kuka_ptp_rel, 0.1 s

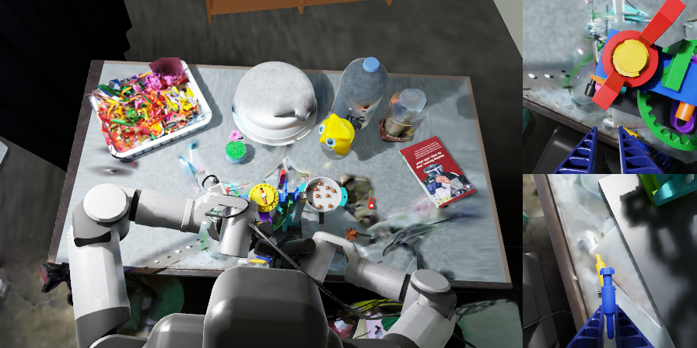R joints -45 -47 70 -103 -50 46 -97, 309 -45 64, 15 48 -87, 96 -26 2, 11. L joints -90 42 -83 -113 66 86 -34, 362 70 235, 33 15 -93, 46 -89 2, 22. Camera 39 -12 1326, 40 0 -91, 5 -100 2

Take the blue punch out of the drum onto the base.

R: PTP_REL {A1 -1.28, A2 2.56, A3 0.93, A4 1.94, A5 -0.16, A6 0.73, A7 -1.31}
R: GRIP(0.0)
L: PTP_REL {A1 0.83, A2 1.32, A3 -0.55, A4 -0.87, A5 -0.55, A6 0.12, A7 -1.37}
L: GRIP(25.7)
